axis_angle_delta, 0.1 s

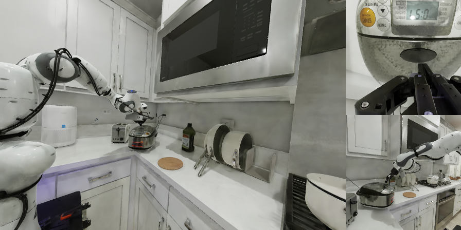R 616 303 237, 46 42 -78, -67 75 1, 0. Camera 136 -618 381, 69 72 -3, 72 -69 7

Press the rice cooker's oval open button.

position: 1.1 0.9 -1.8; rotation: 0.31 -0.90 -0.30 1.7; gripper: 0.0
